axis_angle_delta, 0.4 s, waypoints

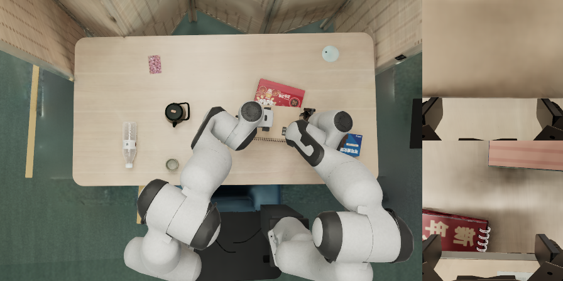R 466 -298 71, 6 13 -99, -99 11 -4, 85. L 487 -72 71, 1 -8 -100, -100 10 -2, 85. Camera 334 83 1365, 6 0 -100, -1 -100 -1

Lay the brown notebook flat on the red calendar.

right position: 6.5 1.7 -1.2; rotation: 0.00 0.36 -0.93 7.6
left position: 8.0 -6.2 -1.4; rotation: -0.36 0.17 -0.92 8.8
